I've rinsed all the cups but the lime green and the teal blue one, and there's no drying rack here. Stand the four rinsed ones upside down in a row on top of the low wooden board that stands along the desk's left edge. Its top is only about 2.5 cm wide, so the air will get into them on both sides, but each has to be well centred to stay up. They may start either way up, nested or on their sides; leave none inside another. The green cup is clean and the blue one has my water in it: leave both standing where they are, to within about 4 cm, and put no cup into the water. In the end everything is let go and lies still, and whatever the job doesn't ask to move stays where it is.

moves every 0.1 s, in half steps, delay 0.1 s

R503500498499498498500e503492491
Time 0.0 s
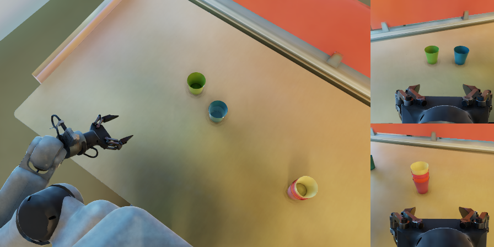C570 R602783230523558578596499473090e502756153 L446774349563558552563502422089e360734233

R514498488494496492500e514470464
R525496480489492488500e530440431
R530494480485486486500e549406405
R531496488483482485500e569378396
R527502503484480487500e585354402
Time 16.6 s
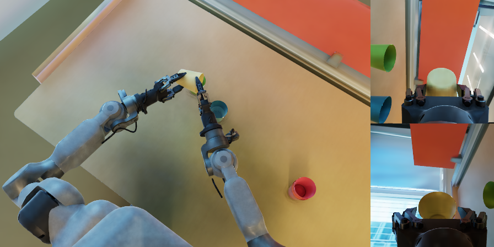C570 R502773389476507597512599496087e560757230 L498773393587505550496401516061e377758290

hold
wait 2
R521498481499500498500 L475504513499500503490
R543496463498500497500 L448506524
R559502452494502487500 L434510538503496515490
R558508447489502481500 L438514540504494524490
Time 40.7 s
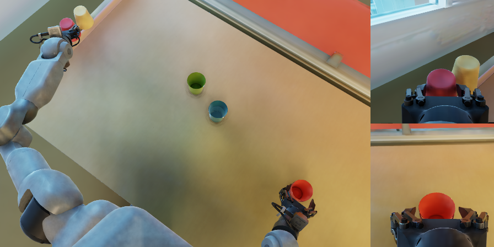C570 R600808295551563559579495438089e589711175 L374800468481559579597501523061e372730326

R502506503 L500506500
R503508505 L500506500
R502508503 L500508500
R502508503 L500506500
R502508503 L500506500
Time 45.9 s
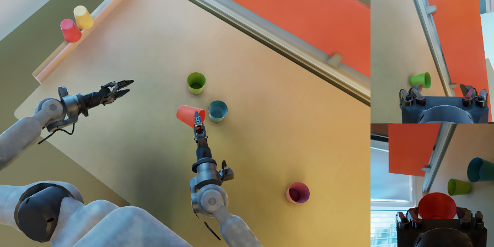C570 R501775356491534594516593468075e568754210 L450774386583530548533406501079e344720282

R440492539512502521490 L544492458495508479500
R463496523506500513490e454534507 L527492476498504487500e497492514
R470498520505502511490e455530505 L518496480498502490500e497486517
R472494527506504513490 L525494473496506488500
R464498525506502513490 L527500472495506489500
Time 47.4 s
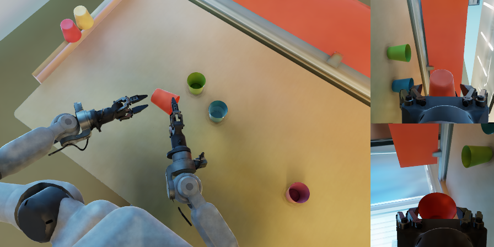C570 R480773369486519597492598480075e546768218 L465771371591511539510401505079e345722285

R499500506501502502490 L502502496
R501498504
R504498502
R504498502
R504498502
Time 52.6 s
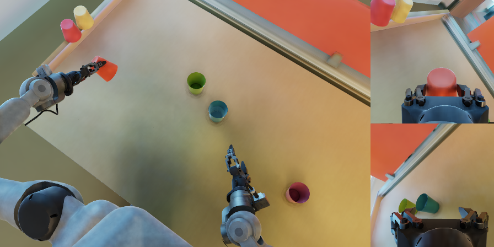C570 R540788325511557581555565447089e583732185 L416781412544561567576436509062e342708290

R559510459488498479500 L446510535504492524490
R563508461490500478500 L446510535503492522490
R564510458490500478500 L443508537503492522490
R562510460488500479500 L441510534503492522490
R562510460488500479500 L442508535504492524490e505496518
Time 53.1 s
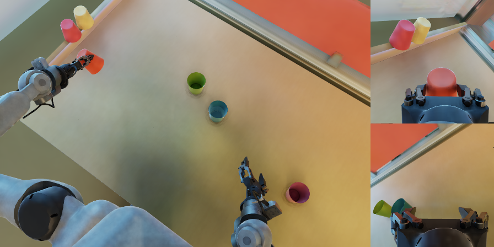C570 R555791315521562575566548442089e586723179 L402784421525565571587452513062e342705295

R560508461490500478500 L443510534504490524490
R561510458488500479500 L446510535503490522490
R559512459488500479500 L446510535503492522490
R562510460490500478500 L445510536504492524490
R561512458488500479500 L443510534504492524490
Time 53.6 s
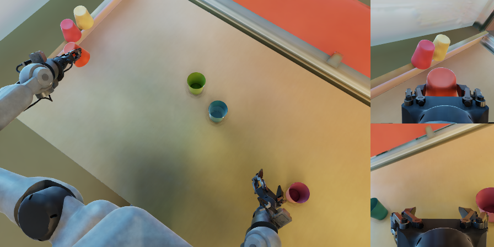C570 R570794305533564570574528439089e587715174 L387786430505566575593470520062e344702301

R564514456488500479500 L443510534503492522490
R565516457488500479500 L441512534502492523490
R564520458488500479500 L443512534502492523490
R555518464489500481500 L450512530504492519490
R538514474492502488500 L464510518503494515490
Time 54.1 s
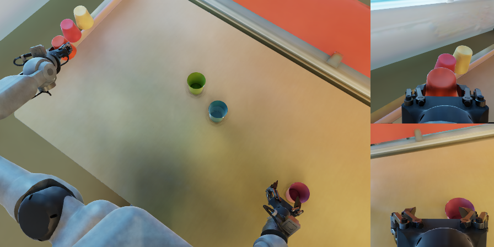C570 R585797295544563564578508438089e587709170 L374788439487563577596488526062e348696312

R530516484494502492500 L471516510499496513490
R528518488494500492500 L474518511500498510490
R526520489495500493500 L476516512501498509490
R520516494 L477516506501498509490
R515514494498500497500 L485512506500498507490
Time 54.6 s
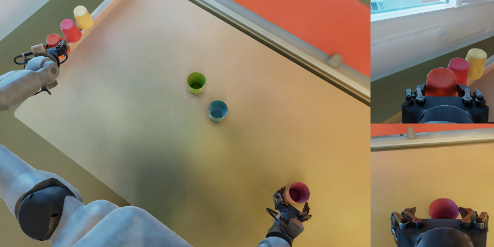C570 R593801291548563561579500438089e587709169 L367791443479560577595496530062e353691321

R514510495 L486510505499498506490
R509510496498500497500 L489508505
R509508496 L488508504501500504490
R509508496496500498500 L490508502
R510508498 L492508503499500506490
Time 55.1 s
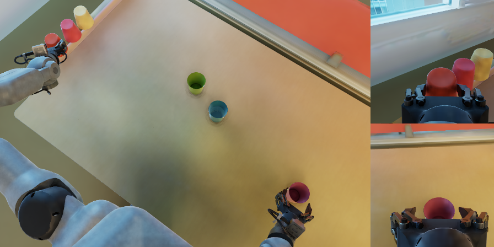C570 R595803290550563560579497438089e587709169 L364793444476559577595499531062e357688326

R510504500 L492506503
R506500501 L494504502
R504498502 L494502499
hold
hold
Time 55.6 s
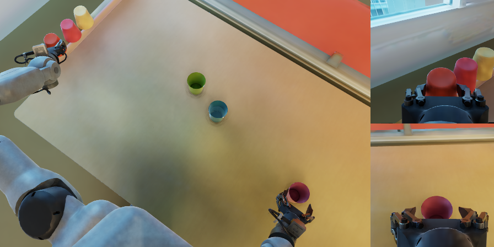C570 R596804290550563559579495438089e587710170 L363793445474558577595501531062e359687328

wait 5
R503520505 L496510519
R506538508501500497500 L493518536
R503532505 L493512529
R501532504 L490514517
R506526508 L495520513
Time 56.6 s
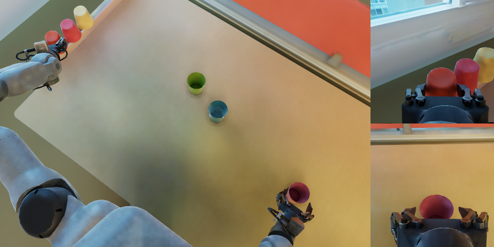C570 R598809292551562560579495438089e587713172 L362797449474559577595501531062e365686334

R505524507 L500516514
R502520506 L498514508
R503518505 L499512506
R502516503 L502510503
R501510502 L505504504
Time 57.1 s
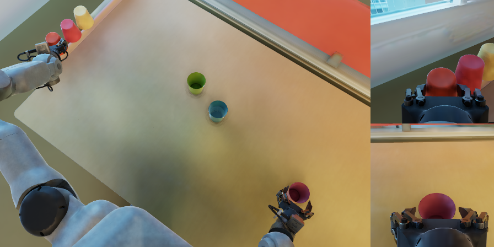C570 R600814294551562560579495438089e586716174 L361801451474559577595502531062e370687338

R498510501 L504506502
R501510502 L502506503
R501510502 L504506502
R500510500 L504506502
R498510501 L504508502
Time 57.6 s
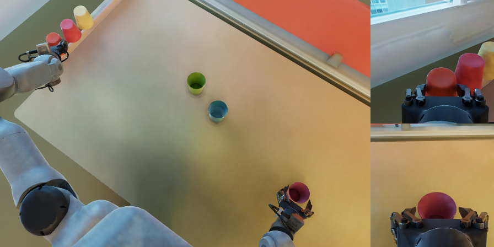C570 R600816295551562560579495438089e586718175 L361802451474558577595501531062e371688339

R500506500500502500468 L504506499500500500519
R499502498500502500468 L503506498500500500519
R499502498500500500478 L503506498499500498515
R498502497498500501483 L504502499
R498502497498500501483
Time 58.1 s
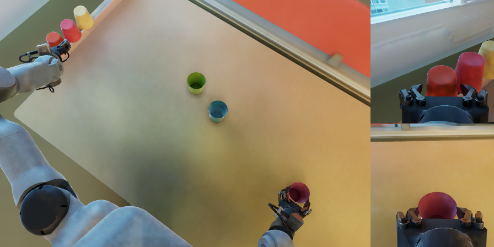C570 R600816295551562559578495438075e586718175 L362803451474558577595501531079e371688339

R499502498500500500483
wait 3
R499474498501500504490 L506484484
R497446499 L510468469
R490428514508500509490 L514466456499500496500
R478428525513500515490 L518466456498502494500
R464442529514500517490 L529472458496504488500
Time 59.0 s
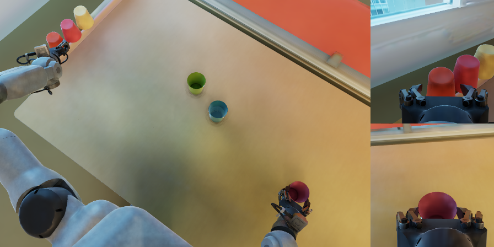C570 R597808295547564561578502438075e587714173 L363796446474558577595501531079e362687331

R458450534513500515490 L539476458496504481500
R449464538513500518490 L546478461497504478500
R446466542513498518490 L549476466498506477500
R442472543513498518490 L549476469500506478500
R440474544513500518490 L545480466498506480500
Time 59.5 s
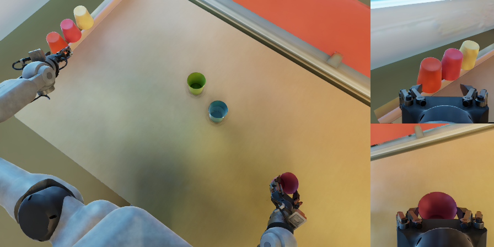C570 R584800303536566566576520439075e587713173 L372791435488565575595487527079e347699309

R438478543514500520490 L548484464496506481500
R438478543514498520490 L545486464496506481500
R439480542513498518490 L547488463496506481500
R438482540513500518490 L544490462496506481500
R435482540514500520490 L546490461495506482500
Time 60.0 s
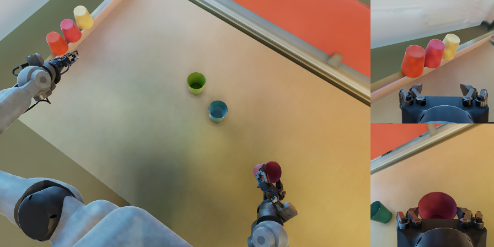C570 R568796313525564573571539442075e587718176 L384787426504568574593470522079e343705297

R435482540512500521490 L544490462495506482500
R437482539511500519490 L545488464496506481500
R436480542514498520490 L543490463496506481500
R435482540514498520490 L544490462495506482500
R441484538511500519490 L544490462495506482500
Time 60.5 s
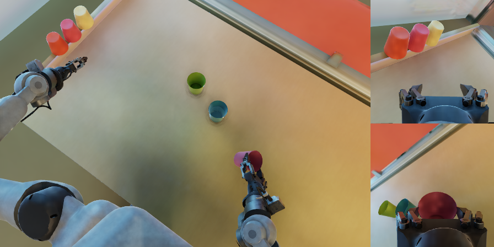C570 R551792322514560579563557447075e585726181 L396784416520569570587455519079e342709288

R440484539511500519490 L544488462497506482500
R441482541512500521490 L542490462497506482500
R439484538512500521490 L544490462495506482500
R441484538513500518490 L544490462495506482500
R439486538511500519490 L544490462496506481500e501516473
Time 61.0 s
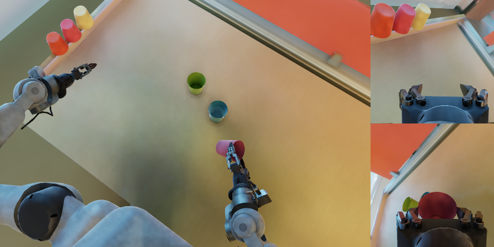C570 R536789331503553585552571453075e582734187 L408781407535566566580442516079e341712281

R439486538511500519490 L542492462495506482500
R440484539512500521490 L544490462495506482500
R439484538512500521490 L547488463496506481500
R440486539511500519490 L545490464496506481500
R439486538509500520490 L546492461495506482500
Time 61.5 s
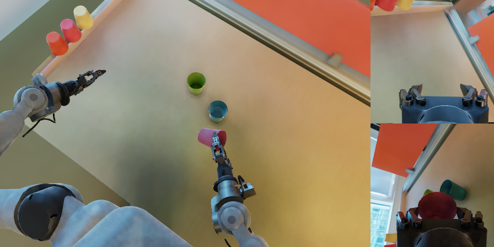C570 R520785340495545589538583461075e577744193 L419778398550561561569429515079e341715275

R439484538509500520490 L546490461495506482500e496492488
R439484538512500521490 L546490461496506481500e496488491
R439484538512502521490 L542496459495506482500
R440488537511502519490 L542496459493506483500
R436486537511500519490 L543494460493506483500
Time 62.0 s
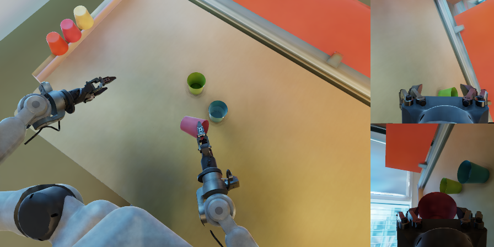C570 R504781349488535593523592469075e568754200 L431775389563554556557419514079e341714272

R439488535509500520490 L546492461495506482500
R439486538510500522490 L546492461496506481500e498492497
R439486538512500521490 L545492459496506481500e496488501
R440488537511500519490 L544496458493506483500
R439488535509500520490 L545494459493506483500
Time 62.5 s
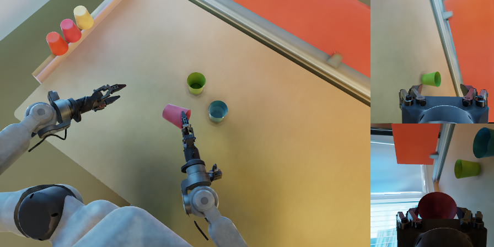C570 R489777358482523596506597478075e557763207 L443771379574544551543411514079e341714271

R462492522506500513490 L526498475498504490500
R466492521505500511490 L522498480498504490500
R465490524505500511490 L527494476496504488500e497490509
R463490523506500513490 L526496475495502489500e495486511
R479492515505500507490 L515502483
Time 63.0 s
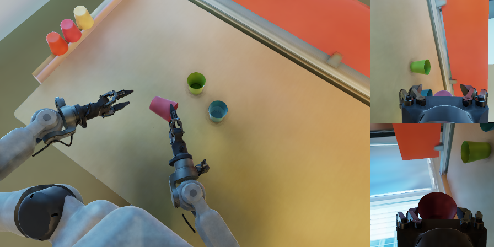C570 R478774364480515597494599484075e548768212 L451769373581536547532407516079e341714271

R484498511502502506490 L513504486498502497500
R483494514505502507490 L514500485498502494500
R482494513505500507490e490502517 L514500485498502494500
R485496510e497500517 L512500489499502496500e498490511
R491494511502500503490 L509500492e496488512
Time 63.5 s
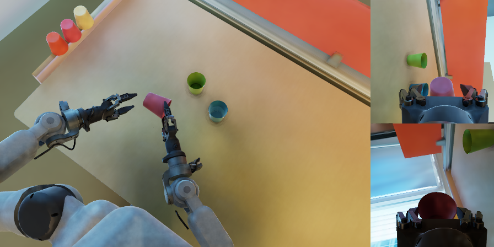C570 R473774366479511597488598486075e544769215 L454769370583532545528405516079e341713272

R492492510 L508504490498502497500
R494494509502502503490 L508502490
R494494509 L507502493
R493496507502500503490e502498513 L507500493498500497500
R495496506e507496514 L505500494
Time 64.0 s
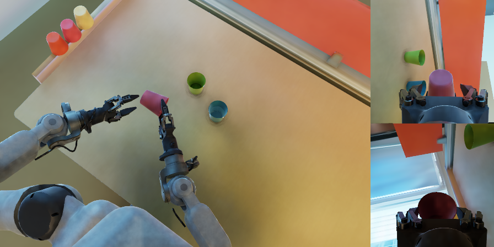C570 R470773368479509597485598488075e542770217 L456768368584531544526405517079e340712274

R502496506 L502502496e498492508
R506496505 Le498492508
R505498504 L501504497
R505498504
R504498502
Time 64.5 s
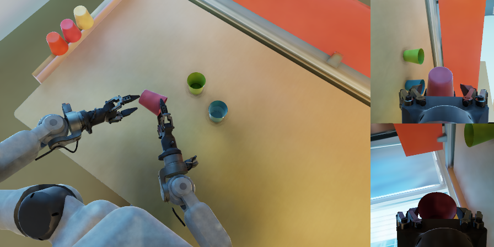C570 R470772368478508597485598488075e543769218 L457768368585530544525405517079e340712275

R504498502
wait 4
L521506510501500502500
L541510520
L542508519
L533510519503500501500
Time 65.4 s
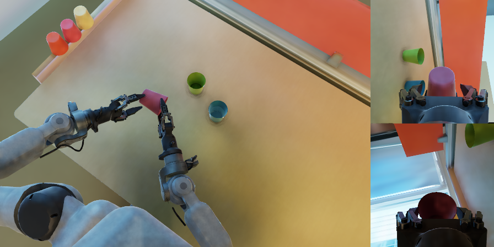C570 R470772369479508597485598488075e543769218 L462769370584531544525405517079e341712280

L525508515
L520504511
Re510496508 L510502508500500500466
Re510496508 L503500505500500500466
L499500503500500500476
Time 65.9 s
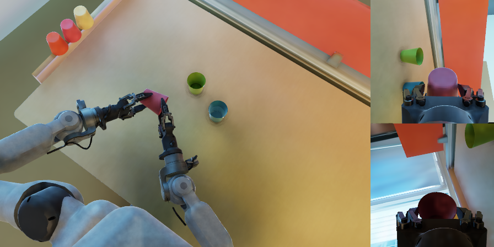C570 R470772369479508597485598488075e543769219 L467771372584530544526405517066e343714287

R496498498 L499500503500500500485
R496498498 L498500504500500500485
L499500503500500500485
R497498499500500500515 L499500503
R497498499500500500515
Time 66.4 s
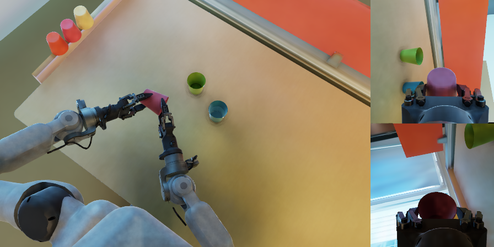C570 R470772369479508597485598488076e544769219 L467771372585530544526405517062e343714287

R497498499500500500512
hold
hold
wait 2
R505502497 L475496513499500503490
R507502493 L449492525501500504490
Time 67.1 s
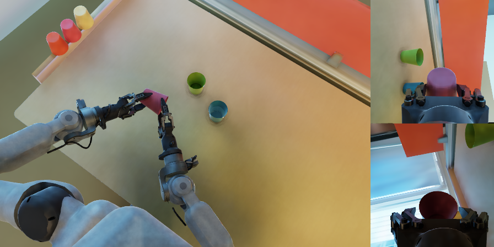C570 R470772369479508597485598489089e544769219 L466771373584531544526405517062e343714286

R512504489 L433500537505494514490
R512504489 L432510535503490522490
R514506488 L434510531504490524490
R513504486 L437508529505492521490
R514506488 L436512530503492522490
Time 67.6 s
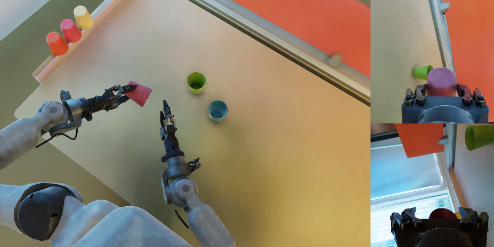C570 R472772367479508597486598489089e546768217 L451772381577542549539409516062e341710281

R512506489e517492493 L434512531504492524490
R513506486e519492492 L434512531506490523490e498500480
R511504488 L433514529504490524490e499500481
R511502488 L434512531503490522490
R509502484 L435508533506492523490
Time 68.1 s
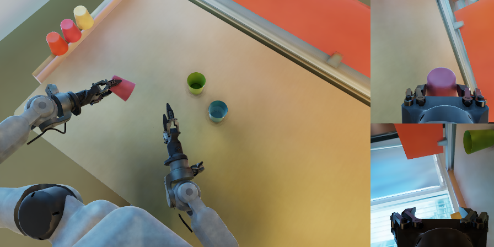C570 R475773364479508597485598489089e549767214 L435775388562555556556419517062e340709277

R506504484 L431514531504492524490
R506506484 L431514531503490522490
R506504484 L432512532504490524490
R505504482 L434512531504492524490
R503504483 L434510531504492524490
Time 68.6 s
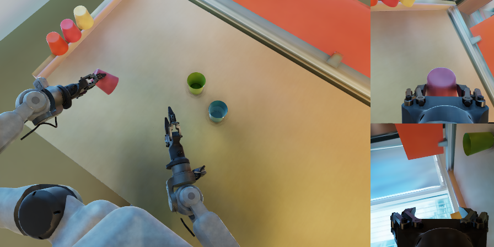C570 R476772360479508597485598489089e551766211 L418778396545564562570431519062e339706277

R502504482 L431512531504492524490
R502502482 L434512531504492524490
R500504483 L434514531504490524490
R500504483 L436512530503492522490
R500504483 L433512529503492522490e502502510
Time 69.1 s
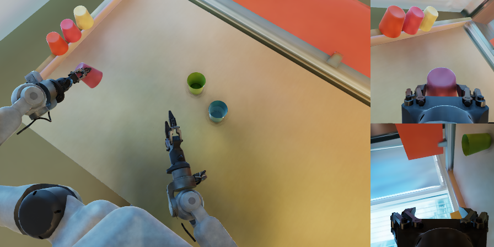C570 R477772357479508597485598489089e552766208 L402781404527569568582447522061e339704280

R500502483 L430512532504490524490e501502512
R499502481 L434512531504490524490
R499502481 L437512529504492524490
R497504482 L434514528503492522490
R499504484 L433518527502492523490
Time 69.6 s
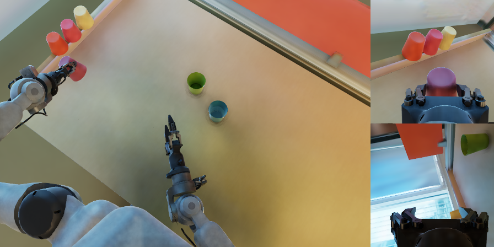C570 R476772353479508597485598489089e553765205 L386783413507569572589464527061e340703285

R497502482 L432516528503492525490
R499502481 L433516527504492524490
R499502481 L431518526504490524490
R500504483 L431518526502490523490
R499502484 L433516527502492523490
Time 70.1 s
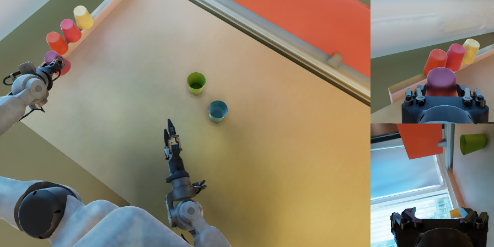C570 R476771349479508597485598489089e554765202 L369786420487566574592481533061e341701292

R499504488 L457510515501496516490
R499502488 L462512509502496513490
R499502488 L459514514502494513490e506500520
R498502490 L459514514500494514490
R500504493 L472506509501496509490
